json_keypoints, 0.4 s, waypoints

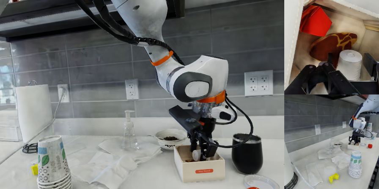R 582 -199 44, 18 20 -96, 71 65 26, 52. Camera -24 -301 334, 89 45 -10, 44 -89 -7
{"arm": {"points": [560.6, -222.6, 159.4, 555.9, -222.2, 34.2, 607.4, -175.3, 53.2]}}

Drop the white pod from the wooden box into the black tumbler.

{"arm": {"points": [562.6, -223.9, 156.2, 573.7, -213.8, 36.1, 596.7, -192.5, 44.4]}}
